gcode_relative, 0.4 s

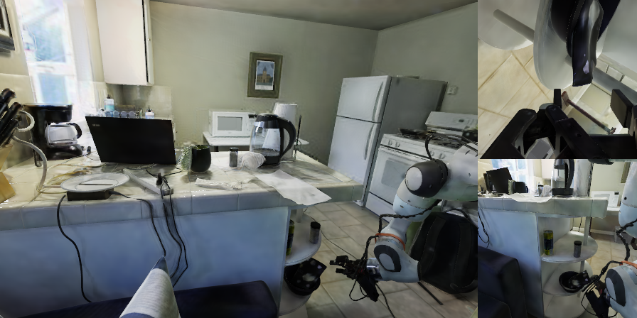R 585 -232 -454, 84 22 -49, 32 54 78, 55. Camera 44 669 337, 82 -50 -28, -51 -86 5

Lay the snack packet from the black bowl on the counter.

G91 G1 X36.5 Y17.5 Z-12.8 A-0.1 B0.3 C-0.5 S55.4
